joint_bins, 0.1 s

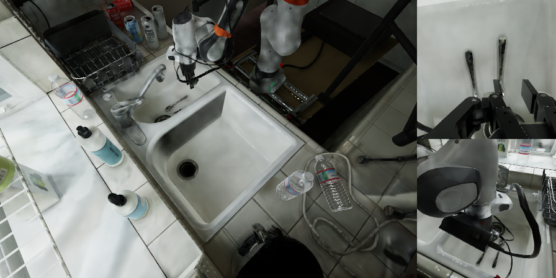R joints -25 -7 0 -154 -1 149 -21, 370 -178 -39, -1 -2 -100, 8 100 -2, 30. Camera 737 434 723, -28 -36 -89, -78 62 0

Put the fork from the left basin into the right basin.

done
